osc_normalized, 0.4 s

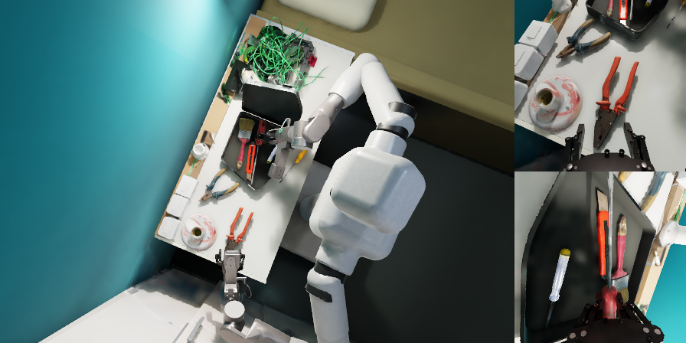R 341 -105 65, 50 10 -86, 83 23 51, 21. L 263 310 83, 33 -56 -76, -91 -41 -9, 61. Camera 233 152 1397, 5 -11 -99, -90 -43 0

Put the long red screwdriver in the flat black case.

[0.000, -0.004, -0.108, -0.015, 0.037, 0.000, 1.00, 0.000, 0.000, 0.000, 0.000, 0.000, 0.000, -0.77]
